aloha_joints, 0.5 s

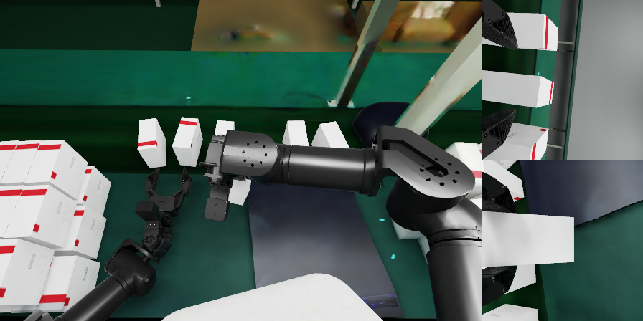R joints -91 -12 102 -89 23 3 81, 496 29 174, 33 -12 -94, 21 98 -5, 59. L joints -9 40 -46 -84 41 -31 30, 553 250 109, 100 -2 -2, -2 -100 8, 83. Camera 152 17 856, 50 0 -87, 1 -100 0
[-0.152, 0.703, -0.804, -1.467, 0.709, -0.535, 0.522, 0.90, -1.595, -0.215, 1.776, -1.560, 0.407, 0.053, 1.421, 0.64]

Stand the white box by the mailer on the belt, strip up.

[-0.152, 0.703, -0.804, -1.467, 0.709, -0.535, 0.522, 0.90, -1.425, -0.259, 2.089, -1.496, 1.214, 0.443, 1.177, 0.53]
